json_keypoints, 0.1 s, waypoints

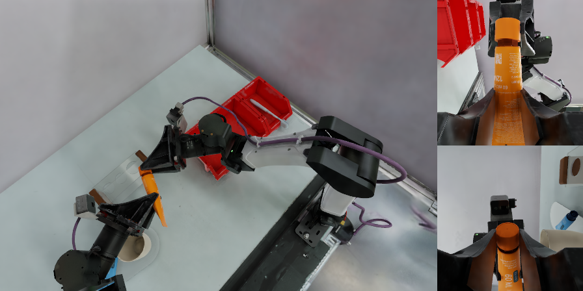R 415 -28 210, 62 79 -5, -1 -5 -100, 28. L 347 16 208, 36 -93 -2, -2 -3 100, 28. Camera 153 -18 764, 29 -28 -91, -72 -70 -1
{"right": {"points": [341.2, -121.9, 216.0, 415.4, -26.3, 234.5, 414.8, -28.7, 186.5]}, "left": {"points": [304.5, 128.1, 210.3, 346.7, 15.3, 232.2, 347.9, 16.7, 184.0]}}

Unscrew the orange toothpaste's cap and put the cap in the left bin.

{"right": {"points": [350.8, -122.1, 215.6, 423.0, -26.6, 228.1, 423.6, -26.5, 208.1]}, "left": {"points": [302.1, 127.1, 209.2, 343.4, 14.5, 220.5, 343.4, 14.3, 200.5]}}
